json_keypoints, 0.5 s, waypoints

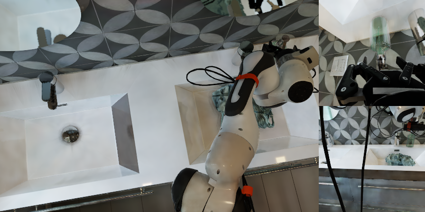R 861 -318 278, 74 -7 -67, 9 100 -1, 88. Camera 294 74 1375, 25 3 -97, 12 -99 0
{"arm": {"points": [772.0, -309.6, 358.4, 855.9, -372.3, 278.8, 866.1, -264.7, 278.1]}}

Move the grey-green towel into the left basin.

{"arm": {"points": [700.5, -297.7, 418.7, 783.9, -360.4, 338.6, 794.4, -252.9, 338.2]}}
